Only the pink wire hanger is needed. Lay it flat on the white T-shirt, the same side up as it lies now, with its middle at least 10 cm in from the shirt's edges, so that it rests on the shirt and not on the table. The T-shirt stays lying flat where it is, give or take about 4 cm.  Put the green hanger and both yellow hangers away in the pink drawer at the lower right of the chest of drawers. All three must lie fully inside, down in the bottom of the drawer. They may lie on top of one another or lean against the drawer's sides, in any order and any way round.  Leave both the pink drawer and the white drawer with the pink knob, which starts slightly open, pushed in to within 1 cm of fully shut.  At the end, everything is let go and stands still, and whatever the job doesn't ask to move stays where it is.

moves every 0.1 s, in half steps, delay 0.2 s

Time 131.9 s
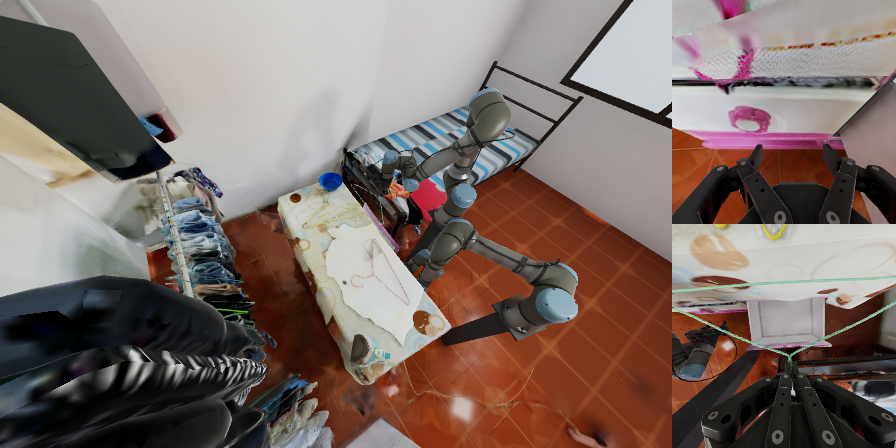C556 R576770489502600501458499591004 L603879386438571467453500588088

R497646498504500493495
R498646496504500493495
R497642498504500493496
R497640498502500492496
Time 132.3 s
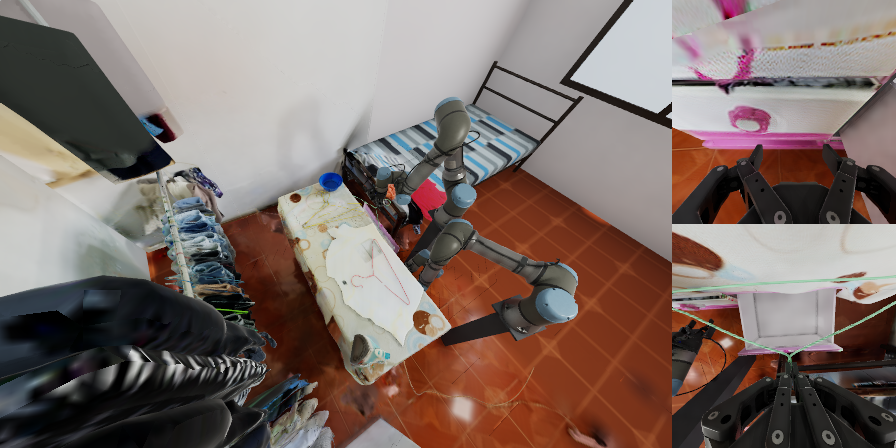C556 R575796488506600503458500591004 L603879386438571467453500588088

R500634500504500490496
R500632500506500490496
R503628499506500490496
R503630499506500490496
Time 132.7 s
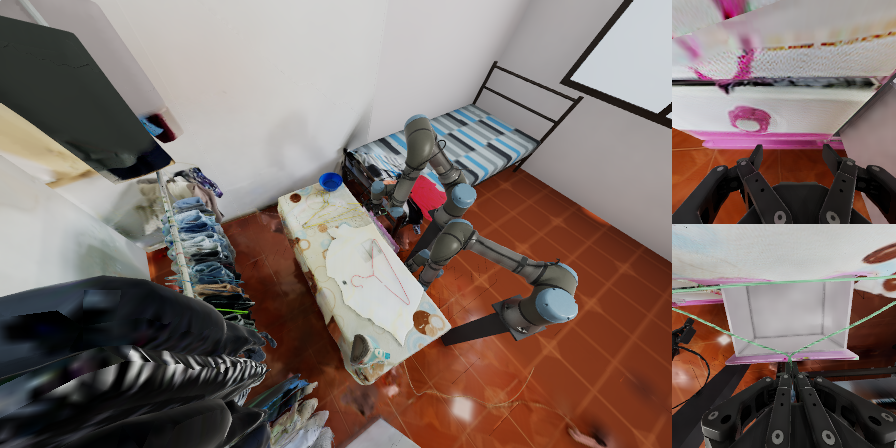C556 R574821488511599505458500591004 L603879386438571467453500588088

R503630499505500489496
R500630500507498488496
R484612492502500497496
R471594482497500505496
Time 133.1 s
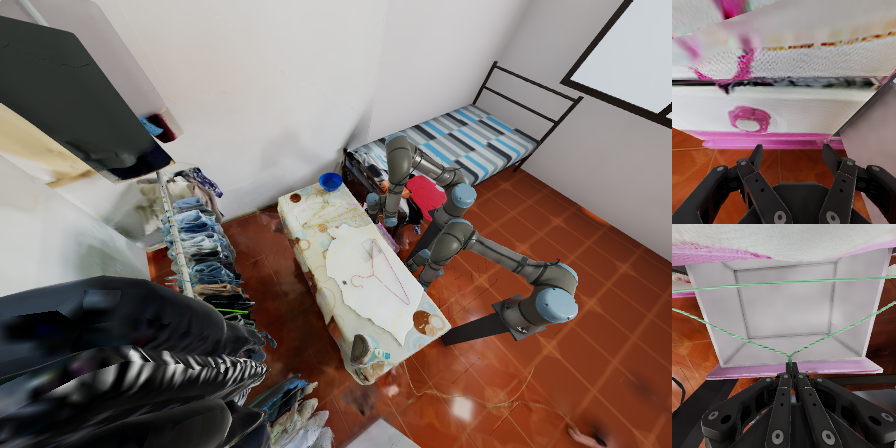C556 R574845488517598509458499591004 L603879386438571467453500588088

R453574473490500517496
R446566469487500520496
R451576472489500521496
R464592478490500520496
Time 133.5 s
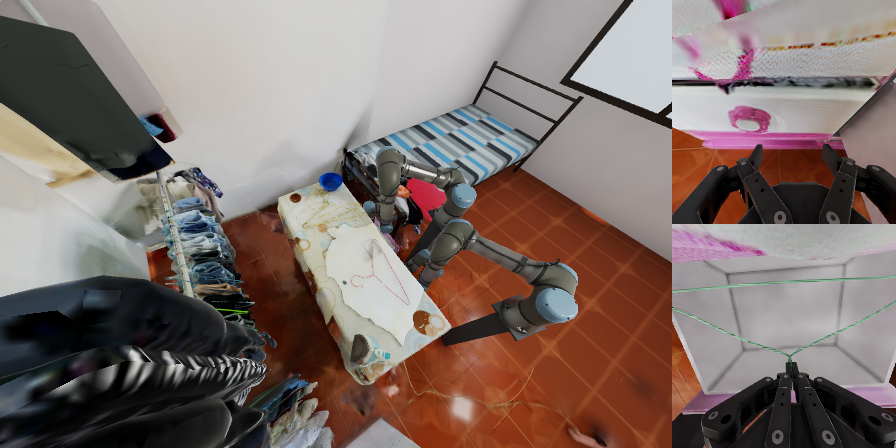C556 R568861485512599506458499591004 L603879386438571467453500588088

R480612487492500516496
R486618492492500514496
R493626496496500507496
R498630496
